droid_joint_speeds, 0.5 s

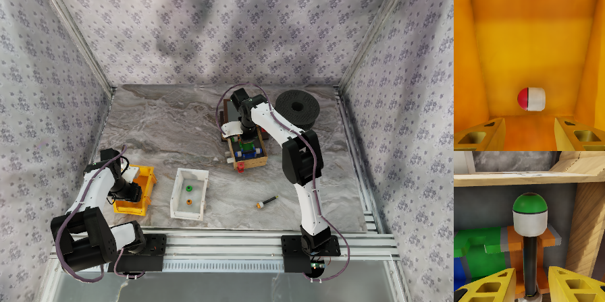R joints 29 127 110 -63 2 -74, 418 -84 89, 17 4 -98, 96 20 18, 23. L joints 14 69 37 -57 1 21, 161 350 55, 1 0 -100, -8 -100 0, 34. Camera -138 -15 952, 49 1 -87, 1 -100 0

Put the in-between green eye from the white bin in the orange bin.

[0.00, 0.00, 0.00, 0.00, 0.00, 0.00, 0.76, 0.01, -0.08, 0.32, -0.39, 0.00, 0.03, 0.64]
